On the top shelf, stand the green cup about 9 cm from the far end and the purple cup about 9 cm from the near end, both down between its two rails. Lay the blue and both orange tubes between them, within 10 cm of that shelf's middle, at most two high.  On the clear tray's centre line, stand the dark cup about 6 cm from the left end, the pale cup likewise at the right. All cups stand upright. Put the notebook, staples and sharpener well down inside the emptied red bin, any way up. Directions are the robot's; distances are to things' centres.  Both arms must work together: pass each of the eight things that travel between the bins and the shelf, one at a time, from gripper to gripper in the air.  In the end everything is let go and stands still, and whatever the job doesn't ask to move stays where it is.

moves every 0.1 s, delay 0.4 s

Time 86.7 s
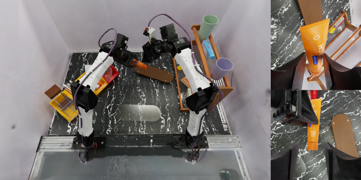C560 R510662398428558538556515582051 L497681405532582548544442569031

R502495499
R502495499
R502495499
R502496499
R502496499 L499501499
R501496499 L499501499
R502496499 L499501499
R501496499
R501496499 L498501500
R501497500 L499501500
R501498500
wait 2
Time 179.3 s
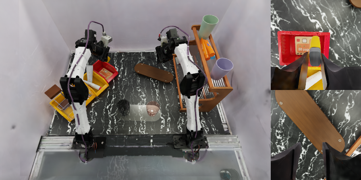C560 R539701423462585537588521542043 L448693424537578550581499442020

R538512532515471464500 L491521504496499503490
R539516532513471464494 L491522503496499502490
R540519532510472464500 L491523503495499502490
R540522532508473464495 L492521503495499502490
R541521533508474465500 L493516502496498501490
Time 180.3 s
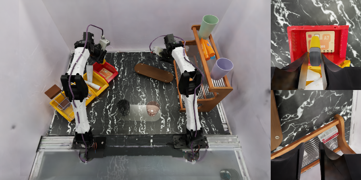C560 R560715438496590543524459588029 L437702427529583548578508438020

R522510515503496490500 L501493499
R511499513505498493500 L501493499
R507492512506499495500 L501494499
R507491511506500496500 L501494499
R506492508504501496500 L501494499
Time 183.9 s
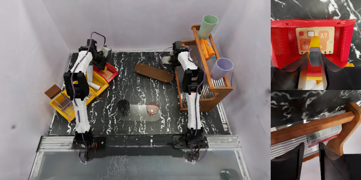C560 R583732446513590542489459591029 L437719424529589537579500438020

R503506497501502501500 L497506503
R502506492500504502500 L497506501
R502506487499505502500 L498506500
R502506482498506503500 L499505500
R502506478497507504500 L501504499
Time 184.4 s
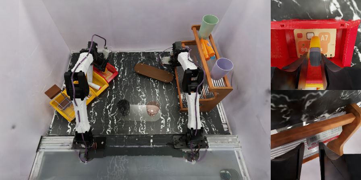C560 R584733447514589543489458590029 L437723424529588537579500438020

R501506475496507504500 L501503499
R501506472494508504500 L501502499
R501506470494508505500
R500506469493508505500
R500506468493508505500
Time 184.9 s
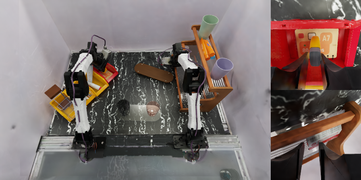C560 R584733447514587547491454588029 L436724425529588537578500438020

R499506469493507505500
R498506469493507505500
R498506467493507505500
R498506467493507505500
R498503470493506505500
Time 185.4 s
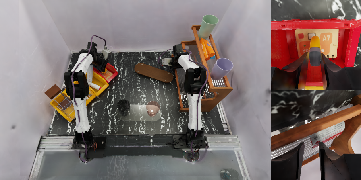C560 R585733442515587546497453588029 L436724425529588537578500438020

R498498474493504504500
R491493480494501504500
R483488483496499503500
R477485486497498503500
R471481490499496503500
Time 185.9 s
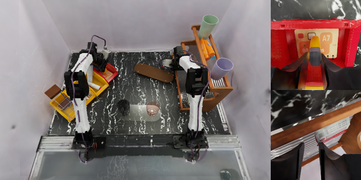C560 R585733437515588545503454589029 L436724425529588537578500438020

R475478495502497504500
R482478498503498504500
R488480499503500504500
R491481499503500504500
R491481499503500504500
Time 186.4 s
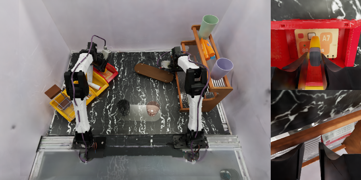C560 R581733433515590540501459591028 L436724425529588537578500438020

R491481499503500504500
R492482499503500503500
R495484501503500502500
R499491501
hold
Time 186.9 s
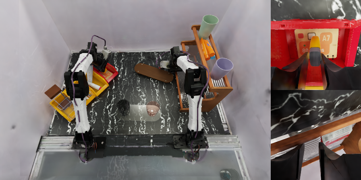C560 R579732433513591540501460591028 L436724425529588537578500438020

R502505499
R502505500
R502505500
R503505500
R502505500
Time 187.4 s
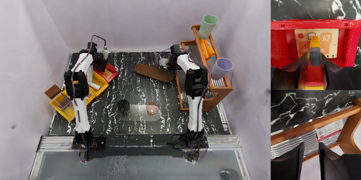C560 R577727433511590543502456590028 L436724425529588537578500438020

R502505500
R502505500
R502504500
R501504500
R501504500
R501504500
R501504500
R500504500
R500504500
R500504500
R500504500
R500503500
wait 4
R502496514506507501490
R504494527511514502490
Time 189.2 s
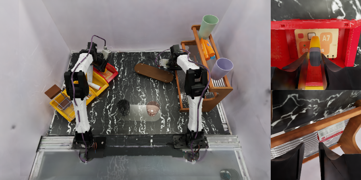C560 R577728433511590542502457590028 L436724425529588537578500438020

R504491543516518503483
R504483555521520504489
R503477560526516506484
R502474561528512507492
R502476554529506508500
R502479551529502508500
R509486538523501506500
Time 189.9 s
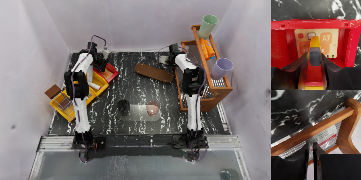C560 R578730443515585550514448585005 L436724425529588537578500438020

R515494527516502505500
R518502517509503504500
R517507511504503502500
R511510507502502502500
R506509506
